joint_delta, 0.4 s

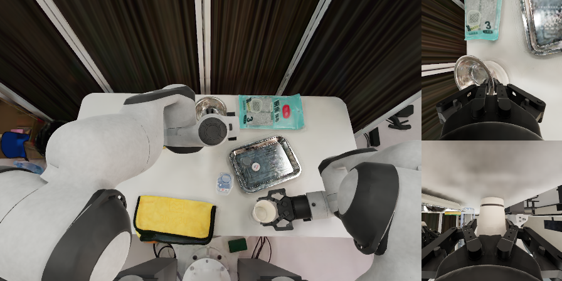R joints -2 28 -23 -149 62 98 -46, 274 -190 57, -9 94 -33, -100 -10 -1, 68. L joints -10 25 -11 -122 69 164 -44, 584 -6 106, 48 1 -87, -87 -8 -48, 9. Camera 189 -5 896, 39 0 -92, 1 -100 1

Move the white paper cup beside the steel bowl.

R512395468458452499566500 L468480462481470467526491
